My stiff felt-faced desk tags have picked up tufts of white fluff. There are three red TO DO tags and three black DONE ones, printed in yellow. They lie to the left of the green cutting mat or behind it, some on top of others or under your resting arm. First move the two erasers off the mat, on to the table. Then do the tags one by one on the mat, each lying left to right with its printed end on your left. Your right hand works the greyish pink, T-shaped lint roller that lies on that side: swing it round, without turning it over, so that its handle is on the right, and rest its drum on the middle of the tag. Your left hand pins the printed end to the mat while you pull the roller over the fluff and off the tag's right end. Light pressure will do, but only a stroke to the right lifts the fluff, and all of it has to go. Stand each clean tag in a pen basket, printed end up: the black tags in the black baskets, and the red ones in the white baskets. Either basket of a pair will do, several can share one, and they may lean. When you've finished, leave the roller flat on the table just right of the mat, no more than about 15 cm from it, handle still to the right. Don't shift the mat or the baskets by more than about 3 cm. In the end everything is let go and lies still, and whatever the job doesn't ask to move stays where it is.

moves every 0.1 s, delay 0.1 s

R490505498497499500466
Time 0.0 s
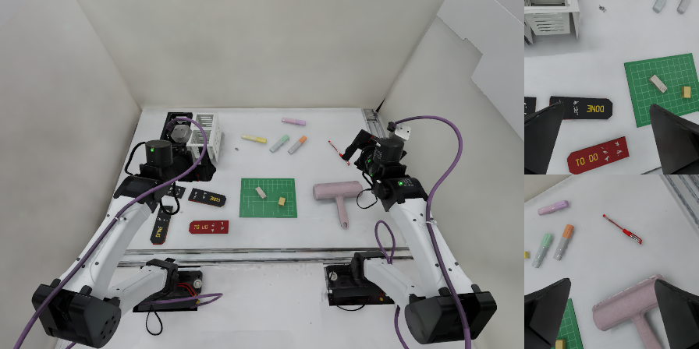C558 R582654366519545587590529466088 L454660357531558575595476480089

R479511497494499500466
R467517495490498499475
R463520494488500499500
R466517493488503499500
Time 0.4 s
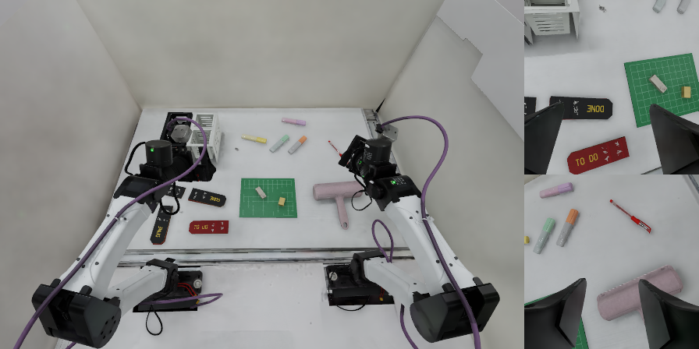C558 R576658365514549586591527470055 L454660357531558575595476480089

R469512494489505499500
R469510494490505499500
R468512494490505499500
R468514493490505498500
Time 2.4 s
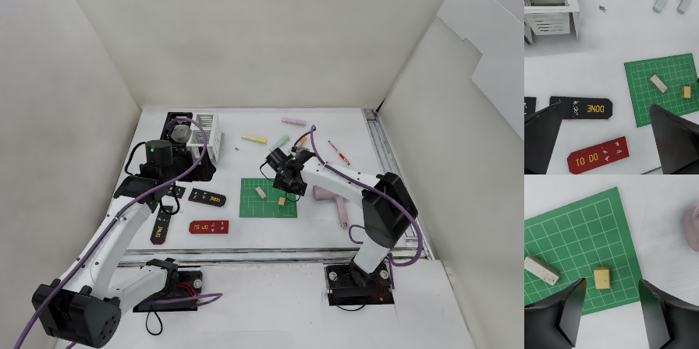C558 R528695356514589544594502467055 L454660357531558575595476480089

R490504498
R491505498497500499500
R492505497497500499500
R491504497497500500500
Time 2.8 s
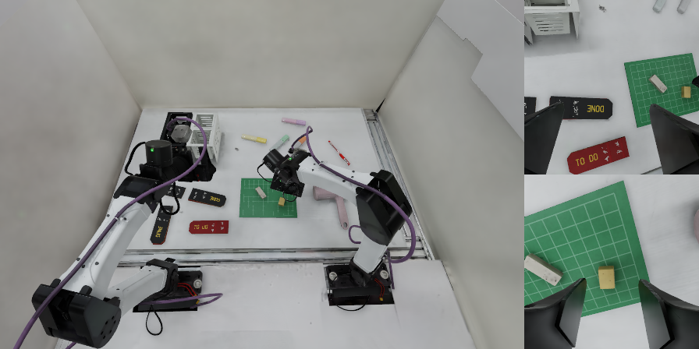C558 R525698356514590542594501467055 L454660357531558575595476480089

R492503498
R494501498
R495499499
R495497500
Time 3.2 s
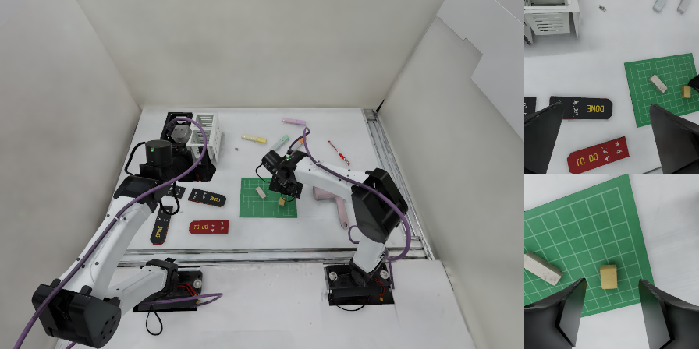C558 R524700355513591540595500467055 L454660357531558575595476480089

R496497500
R496497500
R496497500
R497497500
hold
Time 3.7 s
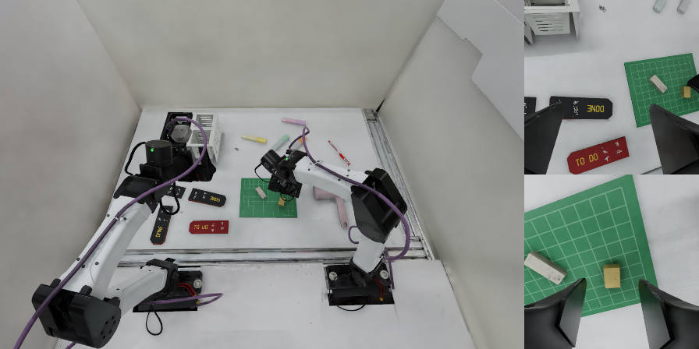C558 R523699355513591540595501467055 L454660357531558575595476480089

R502500499
R502501499
R502500499
hold
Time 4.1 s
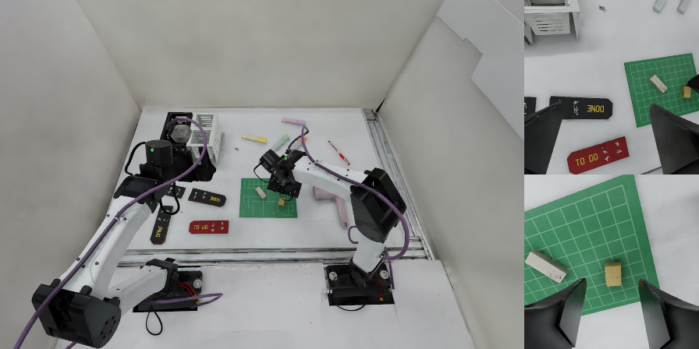C558 R523699355513591539594500467055 L454660357531558575595476480089

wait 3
R498508497500495499500
R497516493500491499500
R497526493500491499500
R499534493500493499500
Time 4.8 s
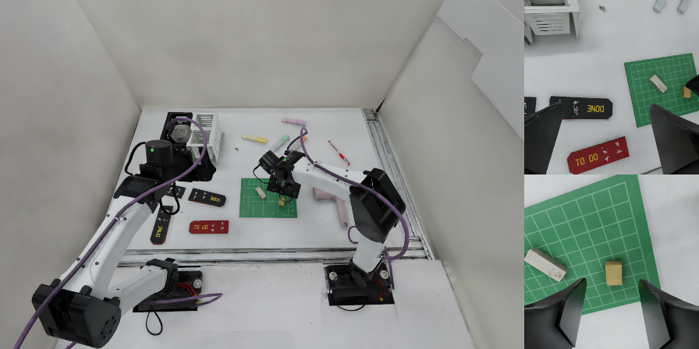C558 R522700354513591539595500469055 L454660357531558575595476480089

R499530498500495500500
R498527501501497501500
R498518502501497501500
R498511501501497501500
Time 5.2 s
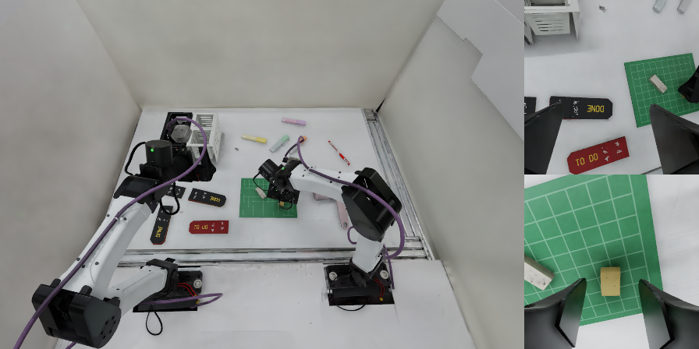C558 R523708352513591539596499472055 L454660357531558575595476480089

R499507501500497501460
R500506499500497500460
R502506498499497500466
R501507498499498500490
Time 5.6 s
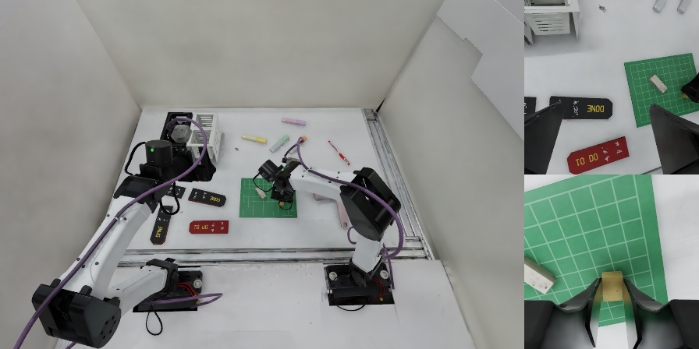C558 R522709353512591540596500473021 L454660357531558575595476480089

R501506498499498500490
R501506498499499500491
R502506498
R502506498
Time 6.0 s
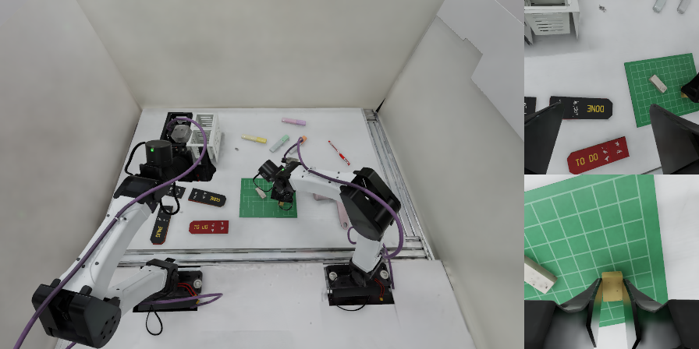C558 R522709353511591540596500474020 L454660357531558575595476480089

R502506498
R502506498
R502498498
R502490498
R502477504499497500490
R503463511499495500490
R502463512500495500490
R502464525501494501490
R506470532500494501490
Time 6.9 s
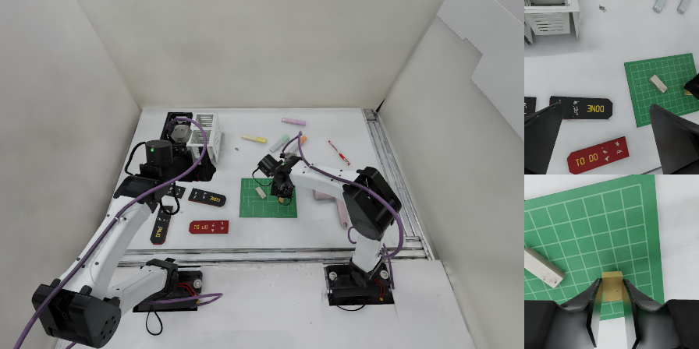C558 R521705355510591540597499477019 L454660357531558575595476480089

R506471541500493501490
R506479547499492501490
R506490545498490499490
R506497542497489498490
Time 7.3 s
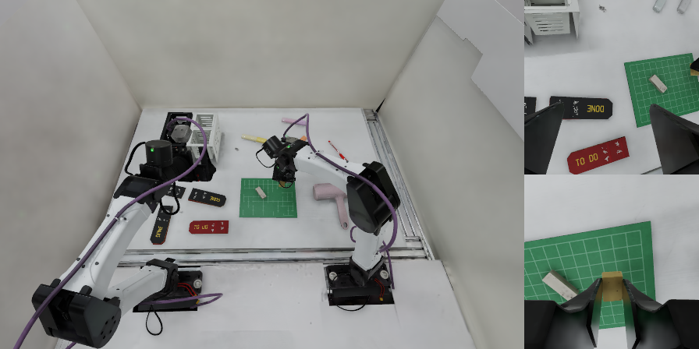C558 R522697369506590543598501482019 L454660357531558575595476480089

R504496529497491499490
R503494531498492500490
R503493534499492501490
R503493544499491501490
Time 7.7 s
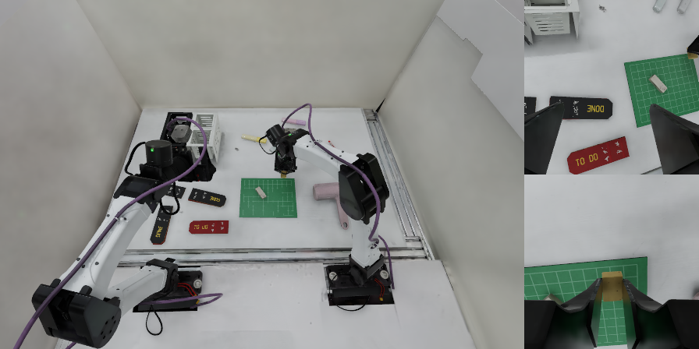C558 R523698379505591541599499490019 L454660357531558575595476480089

R504495533499493501490
R505501531499493500490
R505506529498492500490
R501506532499492501490
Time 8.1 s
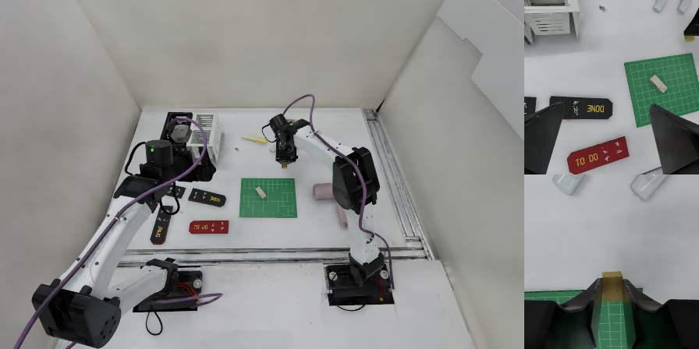C558 R525700391503591541600499495019 L454660357531558575595476480089

R501514530500492501490
R505519525499493501490
R503517520500494502490
R498513520502494503490
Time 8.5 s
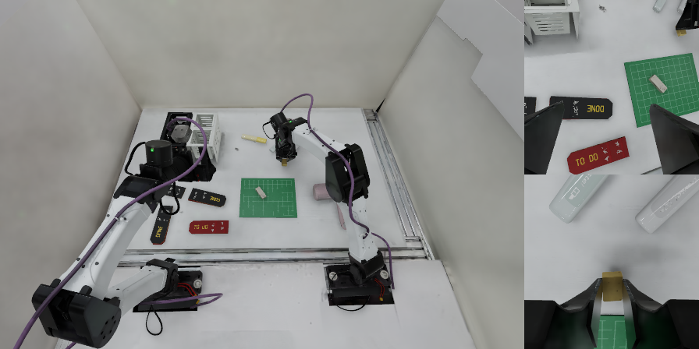C558 R525707397501592538600498502019 L454660357531558575595476480089

R497503516504496503490 L509505502497497501465
R496497514504497504490 L518510503494493501465
R496497514504499504490 L530517505491489502475
R496497514504500504490 L534519508489484502500
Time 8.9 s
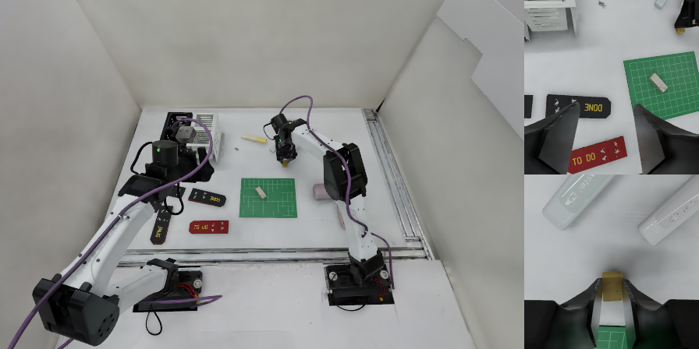C558 R526710398500593537600497506019 L456661357530560574595477481056

R496497514504500504490 L525510510492483502500
R496497514504500504490 L524507513492480502500
R496497514504500504490 L524508513492479502500
R496497514505501504490 L522507512493480502500
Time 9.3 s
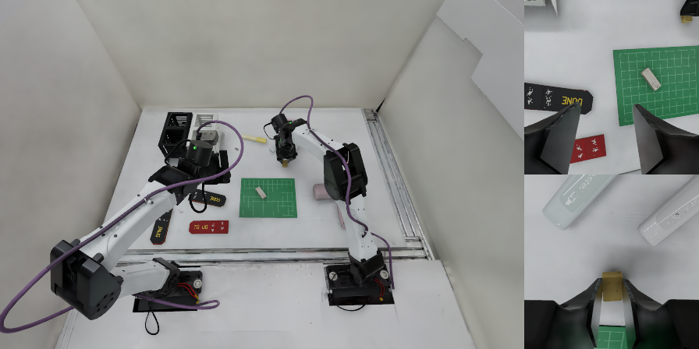C558 R526710398500593537600498507019 L469670357522570568597479490054

R497497512504501503490 L526512509492480502500
R497497511505501502490 L525514507491479503500
R497497511505501502490 L522510508492481502500
R498497509504501501490 L523516508491481503500
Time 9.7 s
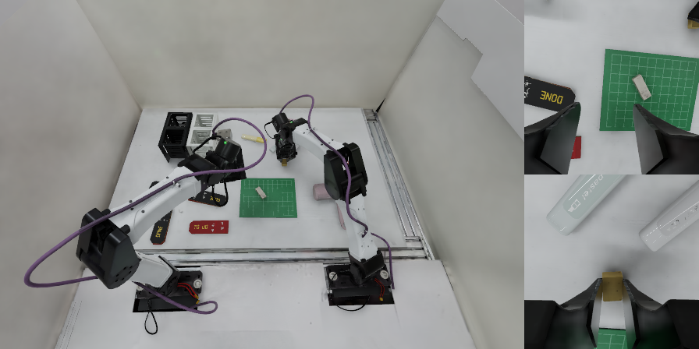C558 R525710400497592539600500507019 L480675360508578562598483509054

R501497501 L522521505490480503500
R502497497 L519518505491482503500
R503498495 L519523503490481504500
R504498493497500498490 L518526501489481505500
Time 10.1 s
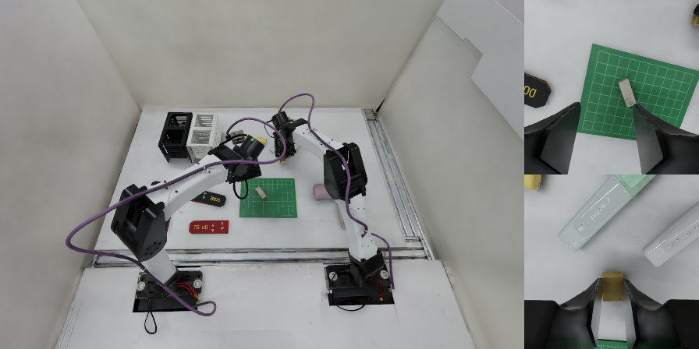C558 R524710403495590543600502507019 L489683363497584554596487525054

R504499492497500498490 L515522502491483504500
R504499492497500498490 L512524500491484505500
R504500493497500498490 L506522497491485505500
R503499494498500498490 L506516499493486504500
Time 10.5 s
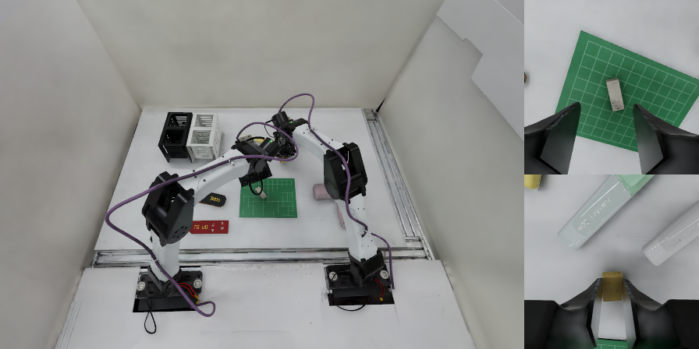C558 R524710403495591542600502507019 L495691364488589544592493538054

R502498496 L504515499494488504500
R501498498 L500510497495492504500
R502498499 L500507497496493504500
R502498499 L500505497496494503500
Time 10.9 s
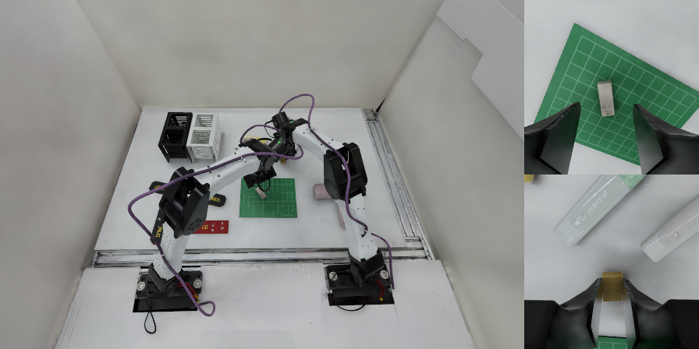C558 R524710402496591541600501507019 L498696365483591539588496547054

R502498499 L501506498497495503500
R501498498 L501508497496495503500
R501498499 L501508496496495503500
R502498499 L502507497496495503500
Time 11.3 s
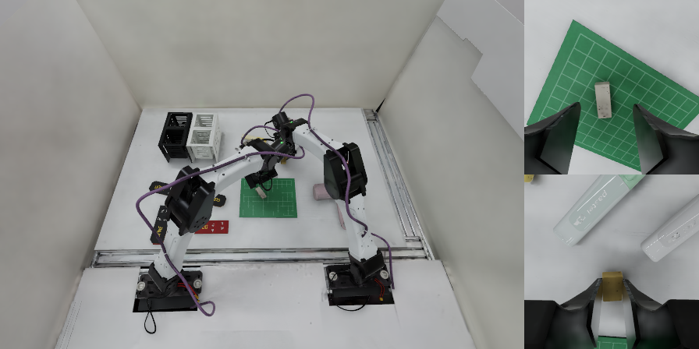C558 R525710402496591541600501507019 L499698365481591536586498551054

R502498499 L501505496496496503500
R502498499 L499503496497497503500
R501498499 L497501495497498502500
R501498499 L497500495497499502500
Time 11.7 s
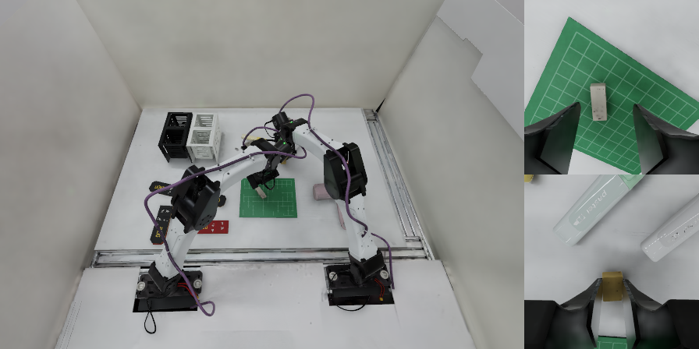C558 R525710402496591541600501507019 L500700366479592534585500553054

R501498499 L497499495498499502500
R501498499 L497499495498499502500
L498500496
R498498500 L499500498
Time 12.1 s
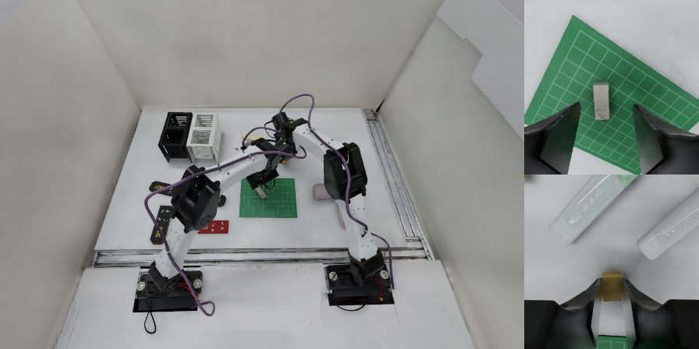C558 R526710401498591540600499506019 L500700365478592533584501554054

R497498501
R497498502
R497498502
R497498502
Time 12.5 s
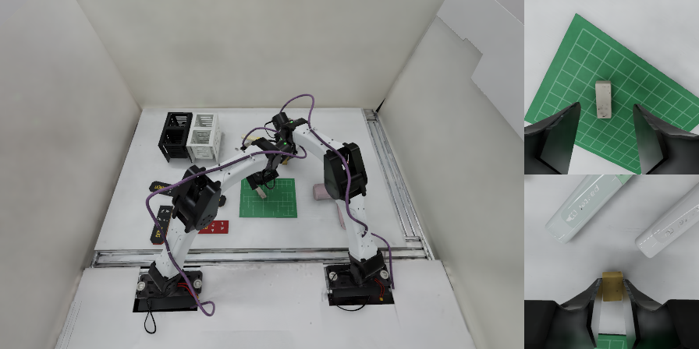C558 R526710401499592540600499506019 L500700364477592532584502554054

R496499502
R497500502
R497501502
R497501502
R497500501
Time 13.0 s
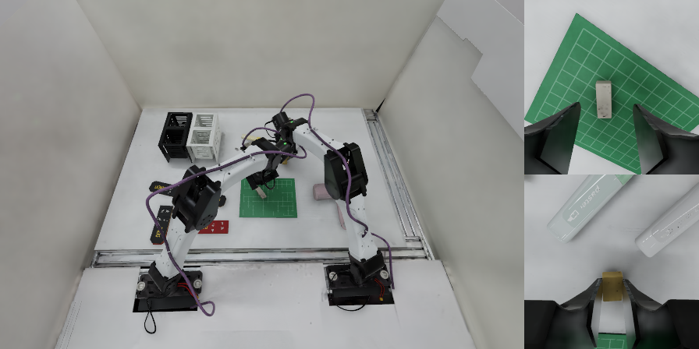C558 R526709401498591541600499506019 L499700364477592532584503554054

R497501501
hold
hold
hold
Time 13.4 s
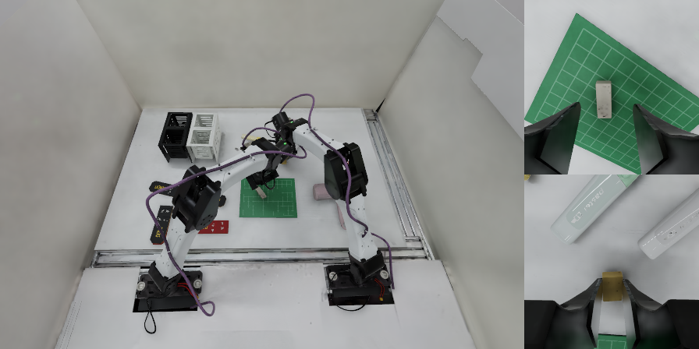C558 R525709402497591541600500507019 L499700364477592532584503554054

hold
hold
R501500500499500500525
R501500500499500500525
R500500500499500500522
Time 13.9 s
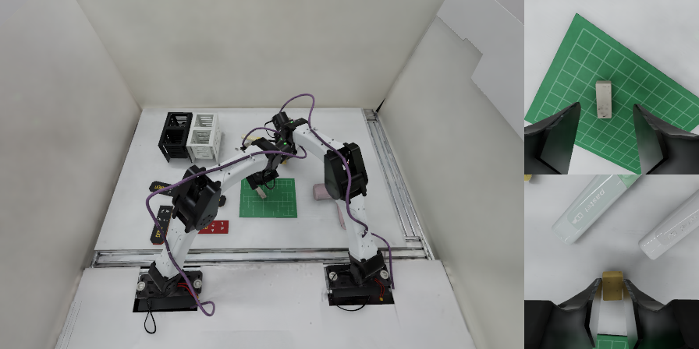C558 R525709402497591541600501507032 L499700364477592532584503554054

hold
hold
hold
hold
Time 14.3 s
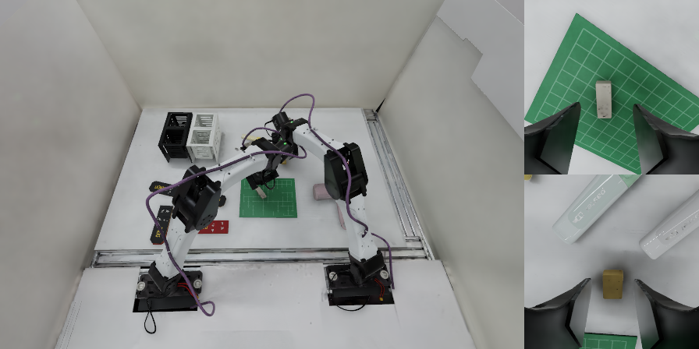C558 R525709402497591541600501507043 L499700364477592532584503554054

hold
R500502499
R501493499
R501483499
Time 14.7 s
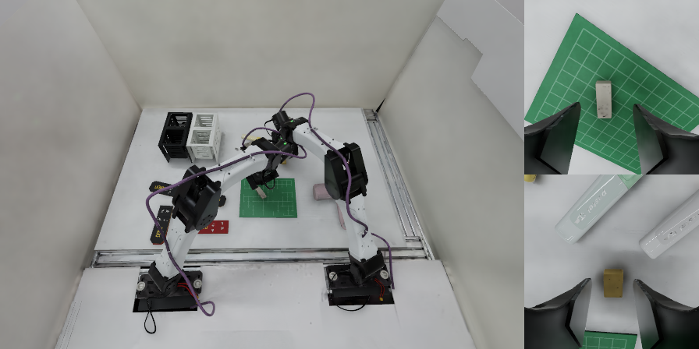C558 R525708402496591541600501507043 L499700364477592532584503554054

R501469499
R502460497
R504459494
R513461484499500499527
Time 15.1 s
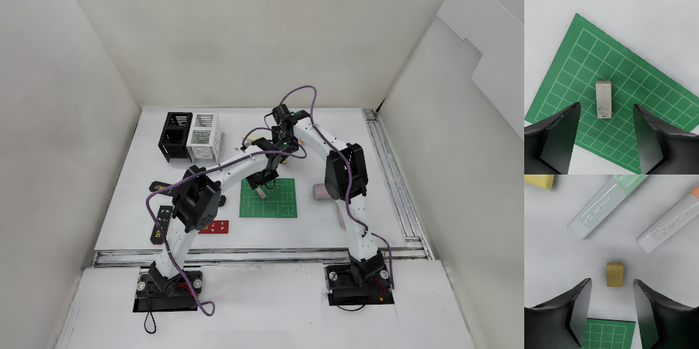C558 R524700403496591542600501507043 L499700364477592532584503554054

R521463476498500499527
R525466471499500499520
R530474468
R532487466
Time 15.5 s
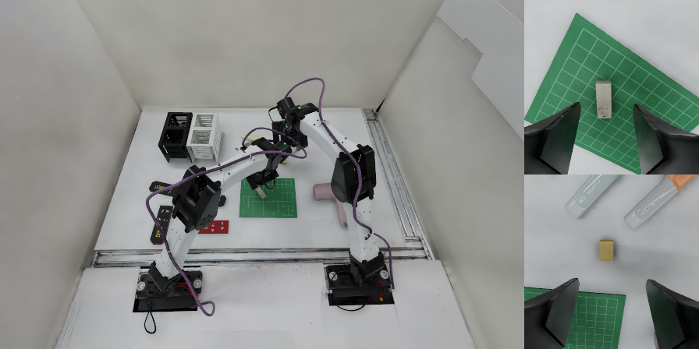C558 R529689398496591541600501507070 L499700364477592532584503554054

R532498465
R531501470
R530502473503500501500
R528501475504500502500
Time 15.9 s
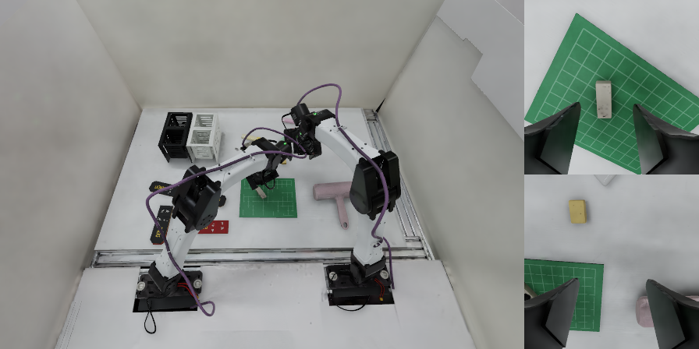C558 R540688385498593538600499506070 L499700364477592532584503554054

R528501474504499502500
R528502474504499502500
R528503474503499501500
R529505473503499501500
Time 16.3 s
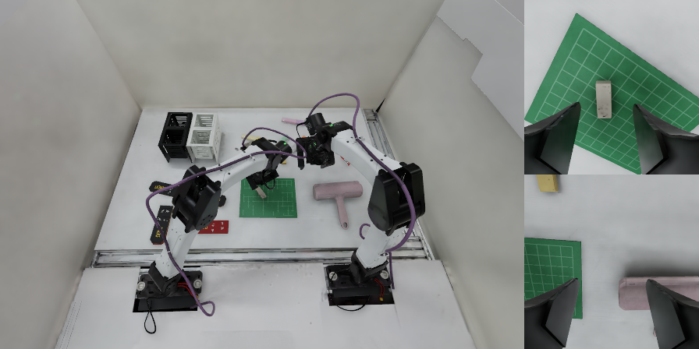C558 R550688375498592538600500505070 L499700364477592532584503554054

R529505472503499501500
R529507471503498501500
R529506471502498501500 L499506496500499500500
R529507471502498501500 L499512492500497500500
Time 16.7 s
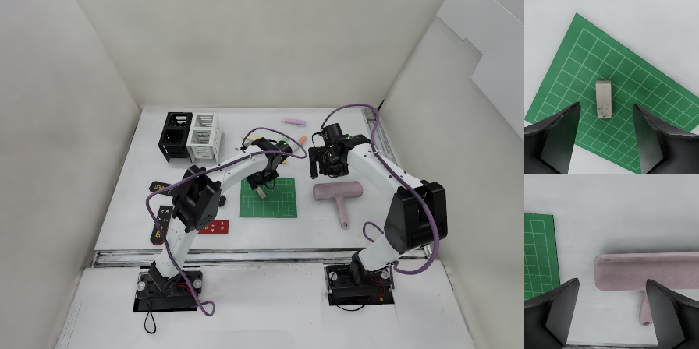C558 R560688365498592539600500505070 L499700364477592532584503554054

R527508472 L499517489499496500500
R525509473 L499519491500497500500
R520508477 L500517495
R517509481 L499517498
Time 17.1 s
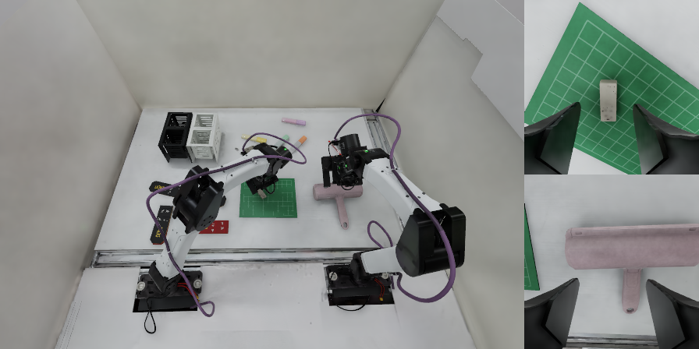C558 R568689357498591540600500504070 L499704362475592530583504555054

R513509484 L500514499
R508509489 L500510500
R506509490 L500509499
R506509490 L499508499
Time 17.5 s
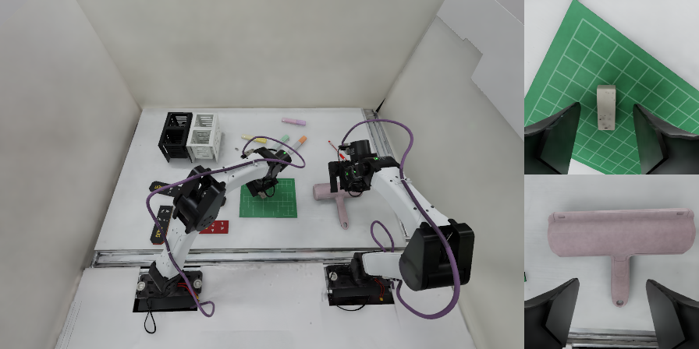C558 R573689352497591542600500505070 L500709362476592531583502556054

R507510489 L498509498
R507509490 L497509497
R506509490 L497510497
R506510489 L497510497
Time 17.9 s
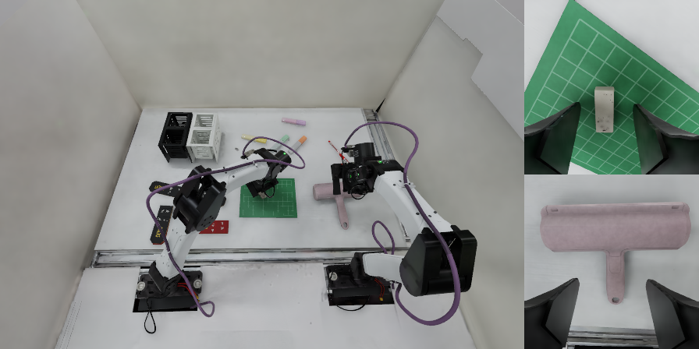C558 R576689350497591542600500505070 L500710362477592532583502556054

R505510489 L497510497
R503510491 L497508497
R500509493 L497507497
R499510494 L497507497
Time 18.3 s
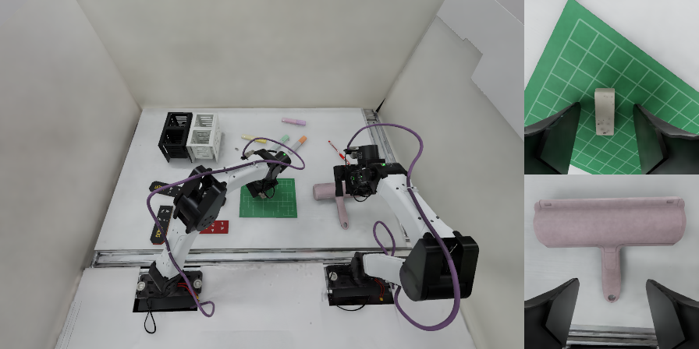C558 R577689349497590543600500506070 L500711362477592532583502556054

R499510494 L497507497
R500508495 L497507497
R500504499 L497507497
L497507497
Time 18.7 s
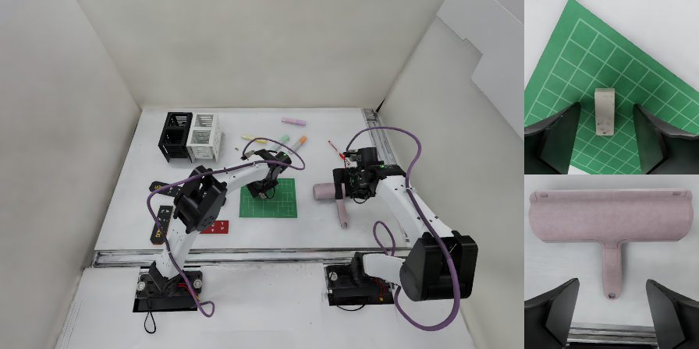C558 R577691347497592540600501506070 L500711362476592532583502556054

R500500502 L497507497
R500500502 L497507497
L497507497
L497507497
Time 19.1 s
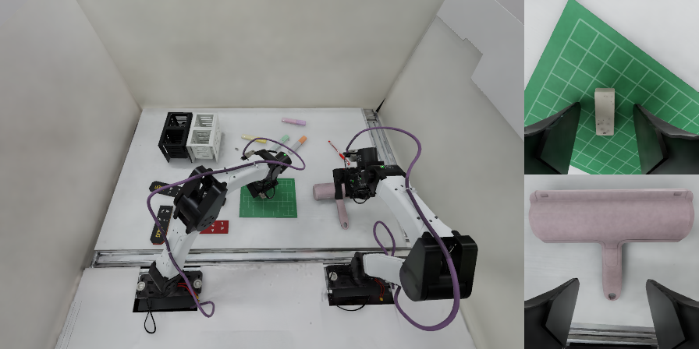C558 R577691347496591540600501507070 L500711362476592532583502556054

L497507497
L497507497
L497507497
L497507497
L497501497
L497495497
L497495497
L498495498
L498495498499499500460
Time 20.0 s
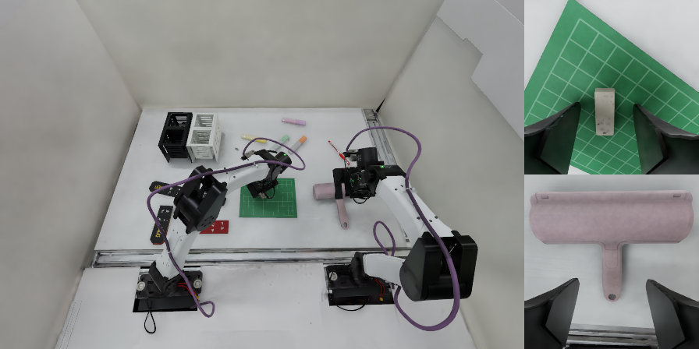C558 R577691348496591541600501507070 L500711362476592532583502556054

L498495498499499500460
L498495498499499500466
L498495498499499500491
L499495498499500500492
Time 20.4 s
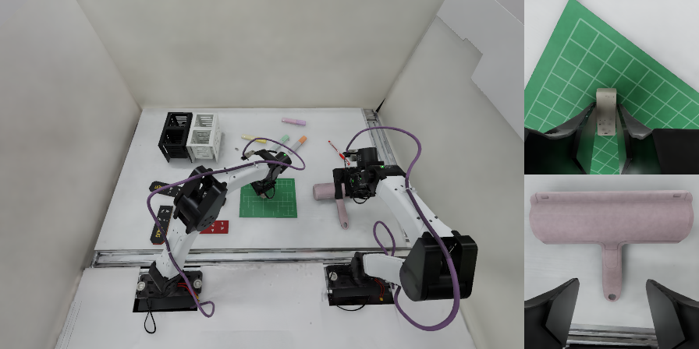C558 R577691348496591541600501507070 L500711362476592532582502556019

L500495499499500500492
L501495500
L502495501
L503496501
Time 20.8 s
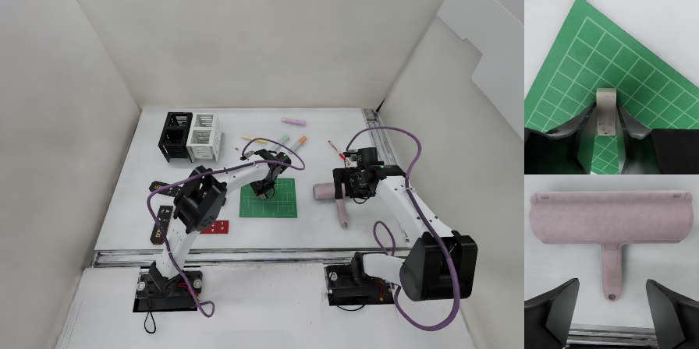C558 R577691348496591541600501507070 L499710361475592531582504557018

L503498501
L502490501
L502482501
L498475508500499499490
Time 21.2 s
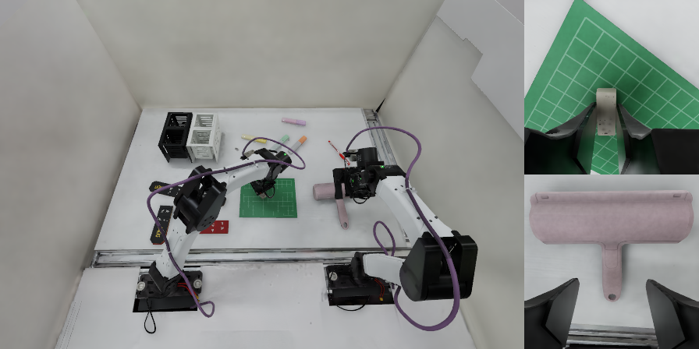C558 R577691348496591541600501507070 L499709361475592531582503557018

L494470514500498499490
L487476526500496500490
L479485535499495501490
L475497536497495503490
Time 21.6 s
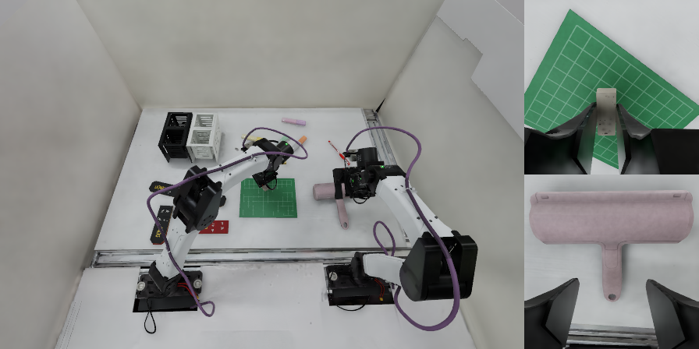C558 R577691348496591541600501507070 L501700365478592533582499558018

R500507499500500499490 L473510535495496504490
R499514499500499499490 L475515534495498504490
R499517499500499500492 L479514530495499503490
R498522502 L481516529496499503490
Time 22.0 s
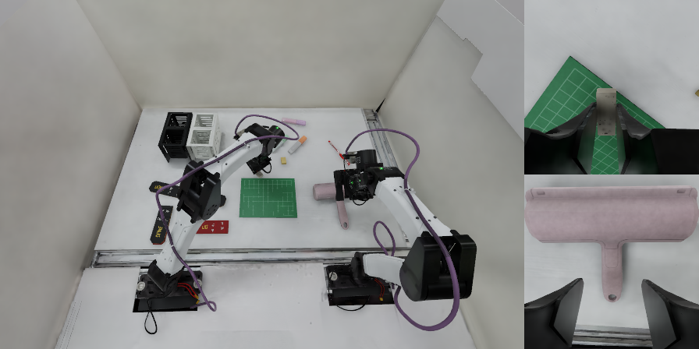C558 R577693347496592540600501507061 L496698378476591532577498563018

R498524506 L482519525496499503490
R498526507 L484522520496499503490
R499518507 L487519512496500502490
R499514509503499500500 L490519509497500502490
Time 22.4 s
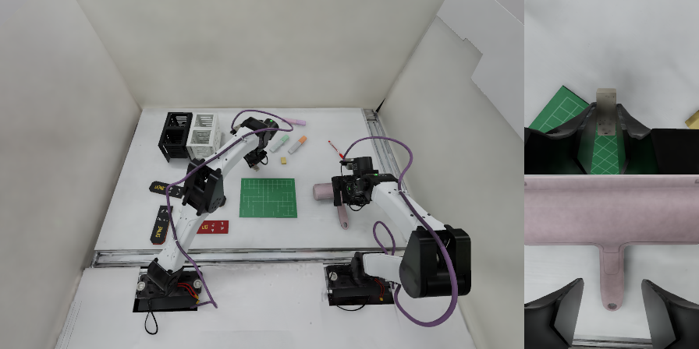C558 R577701345496592538600501507061 L492701387474592531575499566018

R498511510504499500500 L492517507
R498513508 L493518508499500501490
R499513507 L493519508
R499510507 L493519509
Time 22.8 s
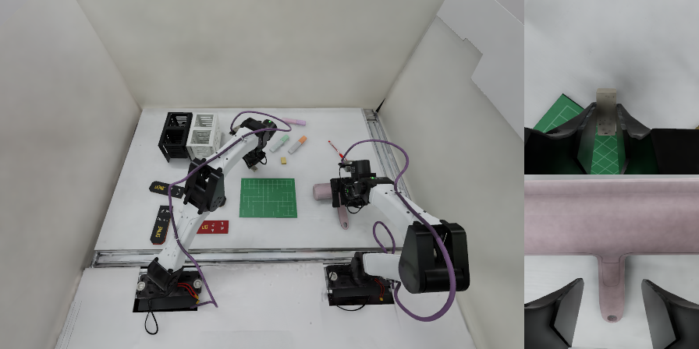C558 R577705346496592540600501507061 L490704388473592529575501566018

R499509507 L493521508499499501490
R499509506 L493523506
R499510505 L493525505
R499509504 L493522505
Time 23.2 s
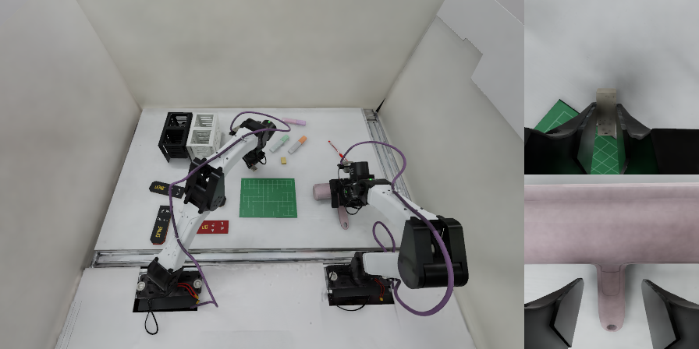C558 R577708347496591541600501507061 L490706389473592529575501567018

R499506504 L493519505
R499503504 L493517504
R499501504 L493516503
R499501503 L492515503
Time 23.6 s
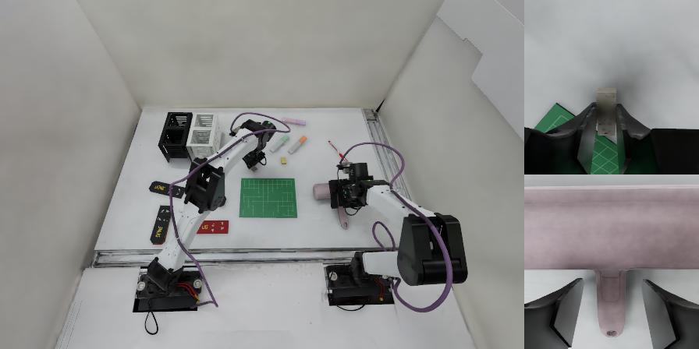C558 R577710347496591541600501507061 L490707390473592529574501567018

R499502502 L492515503
R499501502 L493513502
L495509502
L499504500
